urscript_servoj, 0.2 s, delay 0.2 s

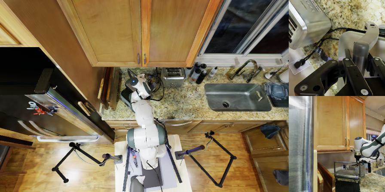R joints -23 -13 20 -136 -32 142 -20, 551 -85 326, 34 -41 -85, -53 66 -53, 20. Camera -121 54 1436, 46 -6 -89, -14 -99 0
servoj([-0.3963, -0.2236, 0.3471, -2.3701, -0.5638, 2.4758, -0.3412])
rq_move(193)

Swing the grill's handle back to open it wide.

servoj([-0.5004, -0.0811, 0.3298, -2.2585, -0.8684, 2.6129, -0.1723])
rq_move(254)
